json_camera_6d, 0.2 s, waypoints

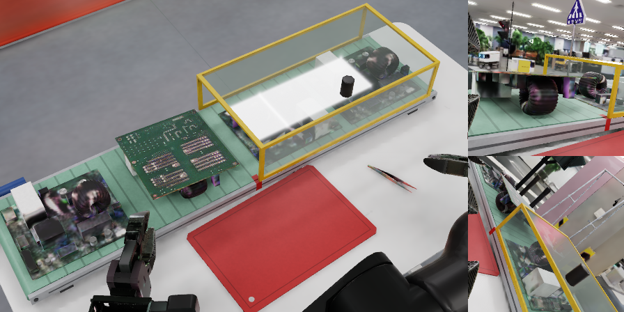R 373 8 1276, -91 -17 38, 40 -9 91, 48. L -159 122 1226, 12 -67 73, 11 74 66, 44. Camera 1128, 0 -65 -76
{"right": {"position": [0.373, 0.008, 1.276], "rotation": [0.121, -0.981, -0.153, 0.395, -0.094, 0.914], "gripper": 0.048}, "left": {"position": [-0.159, 0.122, 1.226], "rotation": [0.986, 0.005, -0.164, 0.106, 0.742, 0.662], "gripper": 0.044}}

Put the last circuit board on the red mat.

{"right": {"position": [0.373, 0.009, 1.276], "rotation": [0.118, -0.980, -0.160, 0.403, -0.100, 0.910], "gripper": 0.049}, "left": {"position": [-0.159, 0.115, 1.236], "rotation": [0.987, 0.034, -0.154, 0.078, 0.745, 0.662], "gripper": 0.043}}
